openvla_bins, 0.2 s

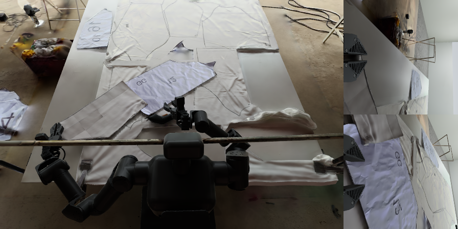R -18 -70 1257, -40 -41 82, 91 -24 33, 43. L -711 69 1193, -28 -62 73, 95 -26 14, 10. Camera 1166, 0 -51 -86

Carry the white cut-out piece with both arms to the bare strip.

148 138 121 125 127 130 104 118 133 128 125 122 119 0
